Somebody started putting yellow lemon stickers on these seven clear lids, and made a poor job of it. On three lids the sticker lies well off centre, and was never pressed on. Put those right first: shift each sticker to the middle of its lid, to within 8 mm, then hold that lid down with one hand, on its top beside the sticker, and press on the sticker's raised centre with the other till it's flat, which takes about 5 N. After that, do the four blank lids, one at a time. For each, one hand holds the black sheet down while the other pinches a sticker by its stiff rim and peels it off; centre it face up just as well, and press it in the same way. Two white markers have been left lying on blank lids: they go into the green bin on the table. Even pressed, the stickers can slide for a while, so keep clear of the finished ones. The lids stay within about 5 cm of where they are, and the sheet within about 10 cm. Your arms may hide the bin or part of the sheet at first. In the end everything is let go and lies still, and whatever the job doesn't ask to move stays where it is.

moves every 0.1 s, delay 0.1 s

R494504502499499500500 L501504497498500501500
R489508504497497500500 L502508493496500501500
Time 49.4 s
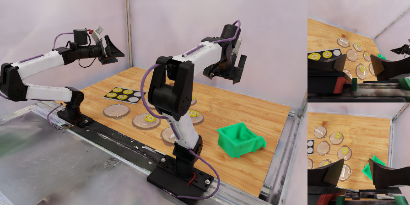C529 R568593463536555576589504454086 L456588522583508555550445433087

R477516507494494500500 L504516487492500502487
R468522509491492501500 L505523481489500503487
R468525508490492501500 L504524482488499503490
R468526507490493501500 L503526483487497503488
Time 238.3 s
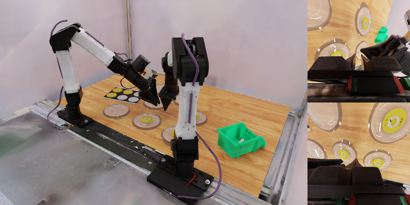C529 R512638480501594535586517451000 L502632484574567500563430466020

R474503539510497502500 L457521525504511518505
R478504532508497502500 L466516520503508514500
R478504532508498502500 L468513520503509514507
R477503534509497502500 L468512519503510514507
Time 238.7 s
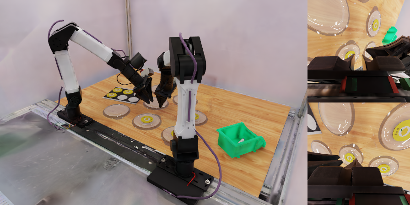C529 R506638487498591540587521456000 L494634494567575500568439460026

R472503539511496502500 L465511525503511515505
R476504531509497502500 L470511520502508513500
R477504531509497502500 L469512518502510514507
R477503533509497502500 L469513518502511515507
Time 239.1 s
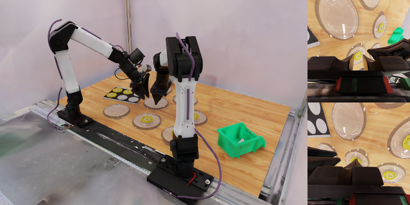C529 R501639495496589546589525461000 L488634504561579502571446454032

R473502540511496502500 L467512525502511516506
R476503532509497502500 L472515520501509515500
R476503531509496502500 L470519518500510516508
R475502533510496502500 L470520517499511518507
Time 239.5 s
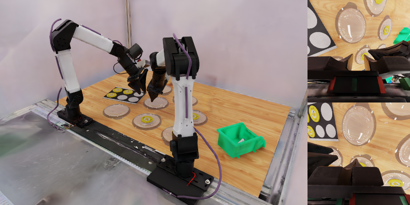C529 R496639503493586551589528465000 L483632514556582504572454448039

R471501539511495502500 L468518525500511518505
R475503532509496501500 L473516519499508515500
R475503531509495501500 L472517517499509516508
R475503532510495501500 L472518518499510517508
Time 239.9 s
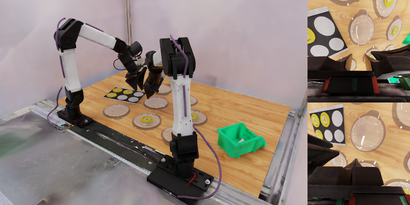C529 R491639511490582556590532470000 L479633524549587505572462442046

R472502538512494501500 L472518528500510518506
R475503531510495501500 L474518521500508516500
R474503530510494501500 L472519520500508517508
R474501532510494501500 L472519520500509518508
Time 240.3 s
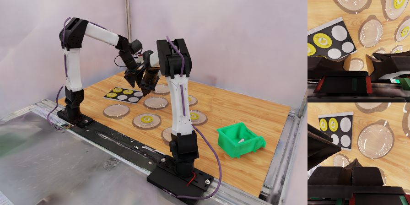C529 R486639518488578561591534475000 L475634535543590507572471436053

R470500538512493502500 L473518529500510519506
R474502531510494501500 L475518521499507517500
R473505529510494501500 L472520520499507517508
R472505530510494501500 L472521519499508518508
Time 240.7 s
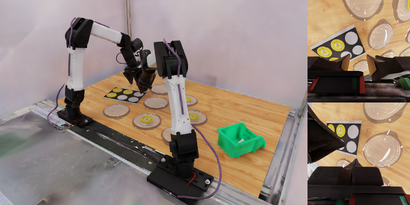C529 R481639527485574566591536481000 L472635546535593510570481431061

R469504536511493502500 L472522527500509518507
R473504529510494502500 L475521520498507516500
R475509524509495502500 L474526514497506516506
R478512521508495501500 L477528508496506515506
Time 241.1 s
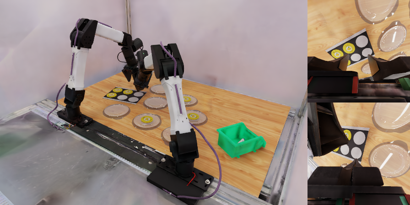C529 R476640534482569570592538487000 L468637556527595514567491427069

R477512522509495502500 L479529508497506514500
R478512521508495502500 L480530507496505512500
R479511517507496501500 L481527505496504511500
R481506515507496501500 L485522504497503509500
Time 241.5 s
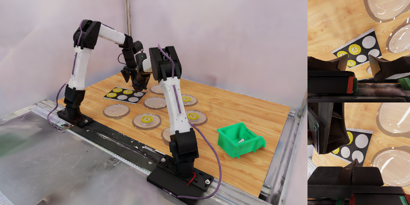C529 R473644539480567571592538490000 L464641560521597514565497424073

R482505513507497501500 L489521501497503508500
R484507511506497501500 L490521498496502507500
R486509510506497501500 L490522497496502507500
R486510510505497501500 L490524497496501507500
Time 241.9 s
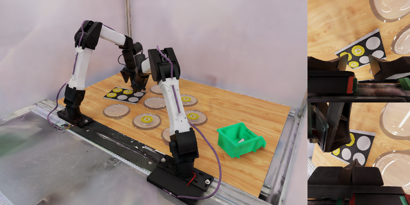C529 R472645541479565573592539492000 L463643563519597516563500422073

R487511509505497501500 L489524496495501507500
R487509508505497501500 L489523495495501506500
R487507507505498501500 L489522492494501506500
R488504506504498501500 L489520491494501506500
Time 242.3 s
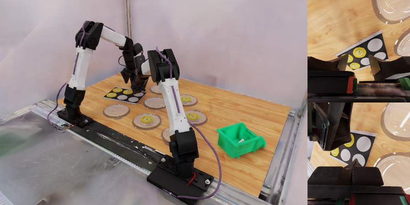C529 R471647542478565573592539493000 L463645565518597517563502422073

R488504506504498501500 L490519489494501507500
R488504505504498501500 L489520488493501507500
R488504505504498501500 L489520487493500507500
R489504504503498501500 L490518487493500506500
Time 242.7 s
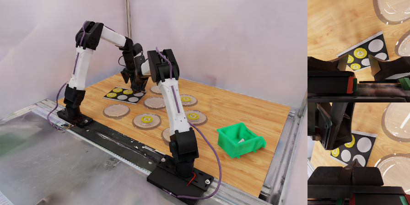C529 R470647542478564574592539494000 L463646565518597517563502422073

R492502503 L491512488495500505500
R497499502 L493506490496500504500
R500497503 L496502494498500502500
R501496502 L498500497
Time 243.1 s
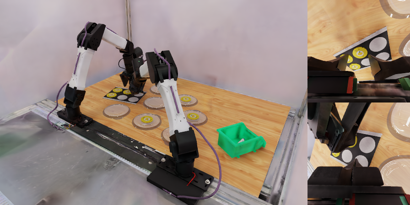C529 R468649543476562574592540496000 L461650563514598512563501422073

R502498501
R502499500
R502500500
hold
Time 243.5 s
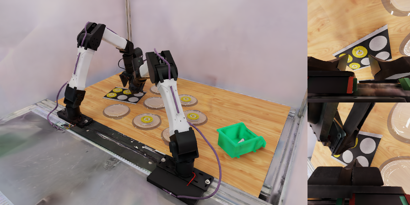C529 R468648543476561575592540497000 L460650562513599511562501422073

hold
R502504498 L501504499499500500500
R504508497498500499500 L502507498498500501500
R503512496 L501512497497500502500
R503517495497500499500 L499516496496500503500
R502520494496500499500 L499516497496500503500
R503525493495500498500 L499514497497500503500
R504530490493500497500 L500511497497500502500
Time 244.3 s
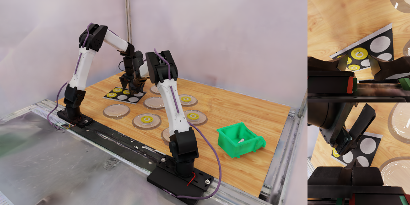C529 R467649543475562575592540497000 L459655561510599508562500422073

R505530488492500497500 L500508498
R506529487492500497500 L500509497
R506527486492500497500 L499510497
R507526485492500497500 L499510496
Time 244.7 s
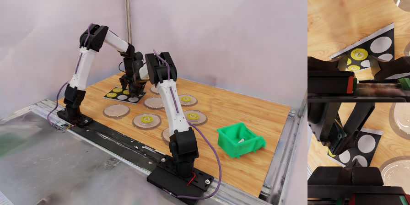C529 R468653542476564573592539496000 L459655561509599507562500422073

R507527484491500496500 L499511496497500502500
R507529483491500496500 L499512496497500502500
R508530483491501496500 L498513495497500502500
R508531482490501496500 L498513495497500502500
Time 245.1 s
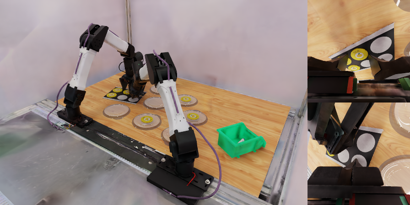C529 R468654542476565572592538496000 L459655561509599507562500422073

R508531482490501496500 L498513495497500502500
R508530482490500496500 L498513495497500502500
R508530482490500496500 L498513495497500502500
R508530482491500496500 L498513495497500502500
R508530482491501496500 L498513495497500502494
R508530482491501496500 L498513495497500502494
R508530483491501496500 L498513495497500502494
R507530482490500496500 L499514495497500502487
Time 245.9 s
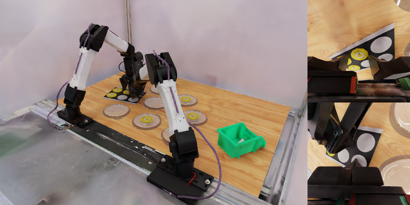C529 R468654542476565572592538496000 L459655561509599507562500422069

R507530482490500496500 L498514495497500502487
R507530482490500496500 L498514495497500502487
R507530482490500496500 L498514496497500502487
R507530482490500496500 L498513496497500502487
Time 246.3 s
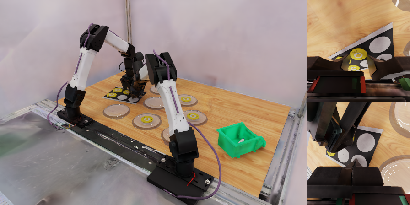C529 R468654542476565572592538496000 L459655561509599507562500421059

R507529482490500496500 L498513496497500502487
R507529483491500496500 L498513496497499502494
R507530483490500496500 L497514496497499502494
R507530482490500496500 L497513496497499502494
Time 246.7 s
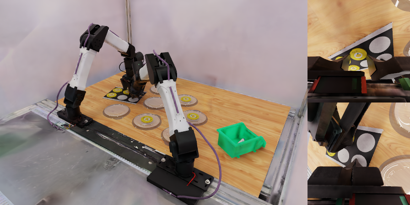C529 R468654542476565572592538496000 L460655560509599507562500421058

R507529483491500496500 L497513496497499502504
R508530483491501496500 L498513496497500502500
R508530483490501496500 L498513496497500502500
R507530482490500496500 L498513496497499502500
R507530482490500496500 L497514496497499502500
R507530482490500496500 L497514496497499502500
R507530482490500496500 L497513496497499502500
R507530482490500496500 L499507499499500501500
R507529482490500496500 L501500501500499500500
R507530482490500496500 L503492504502499498500
R508530483490500496500 L505485508504499497500
R508530483491501496500 L507479510506499496500
R508529483491501496500 L508473512507499495500
R508530483490501496500 L508473512507499495500
R507530482490500496500 L508473512507499495500
R507530482490500496500 L509474512507499495500
R507529482491500496500 L509476511506499495500
R507529483491500496500 L508480510505500496500
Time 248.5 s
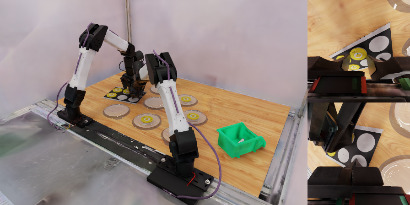C529 R468654542476565572592538496000 L460653561510599508562500421058

R507529483491500496500 L507481510505499496500
R507529483490500496500 L507482509505500496500
R507529483490500496500 L505487506504500497500
R507529483490500496500 L502494503
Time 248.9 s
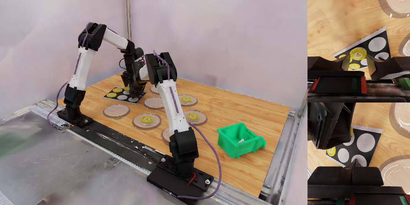C529 R468654542476565572592538496000 L461649563513598512562501421058

R507529483490500496500
R507529483490500496500 L500504500
R507528483490500496500 L500504500
R507529483490500496500 L500504500
R507529483490500496500 L500504500
R507529483490500496500 L500504500
R507529483490500496500 L500504500
R507529483490500496500 L500504500
R507529483490500496500 L500504500
R507529483490500496500 L500504500
R507528483490500496500 L500504500
R507528483490500496500 L500503500
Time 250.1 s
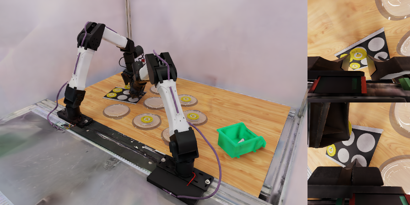C529 R468654542476565572592538496000 L462648564514598513562502421058

R507528483490500496500 L500502500
R507529483490500496500
R507529483490500496500
R507529483490500496500
R504515489494500498500
R502503496498500500500 L499499500
R499490502502500502500 L499497500
R496478508506500503500 L499495500
R495468512509501504500 L499493501
R494458516512501506500 L499490502
R494459516512501506500 L499488502
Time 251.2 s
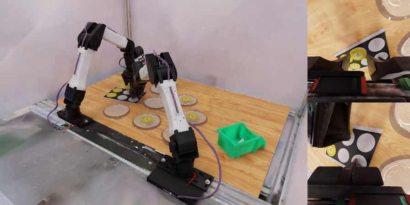C529 R468654542476565572592538496000 L462648564514598513562502421058

R494460516512501506500 L497487501
R494460515511501505500 L496488500
R494461514511501505500 L495488500
R494462514511501505500 L495487500
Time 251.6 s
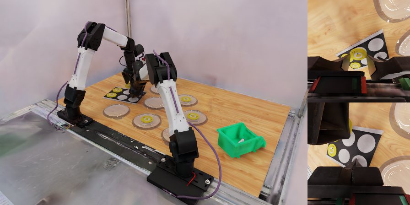C529 R468654542476564573592539497000 L463646565515598514562502421058

R494462514511501505500 L495488500
R495463513510501505500 L495490499
R496466510508500504500 L495491499
R501466508506501504500 L500488499
